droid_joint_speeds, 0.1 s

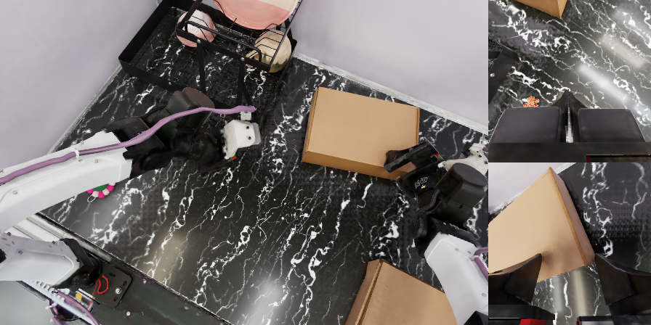R joints 3 118 70 16 -6 28, 540 -238 59, 84 16 -52, -11 -89 -45, 86. L joints -21 90 60 -20 23 24, 345 116 114, 41 -58 -70, -81 -58 1, 0. Camera 146 -20 750, 31 17 -94, 45 -89 -1

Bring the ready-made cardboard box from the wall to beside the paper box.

[0.15, -0.27, -0.42, 0.16, 0.13, 0.11, 0.00, 0.01, -0.01, 0.00, 0.00, 0.00, 0.00, 1.00]
